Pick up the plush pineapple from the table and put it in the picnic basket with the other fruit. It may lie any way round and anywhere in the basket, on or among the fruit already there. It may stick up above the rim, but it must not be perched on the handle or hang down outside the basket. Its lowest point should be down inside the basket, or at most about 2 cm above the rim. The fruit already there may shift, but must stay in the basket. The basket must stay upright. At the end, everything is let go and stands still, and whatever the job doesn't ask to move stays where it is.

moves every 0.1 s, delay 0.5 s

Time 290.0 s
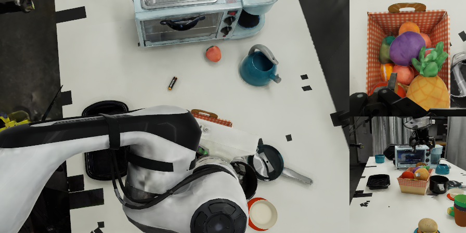C574 R521673273509593536597501474087e403572240

done
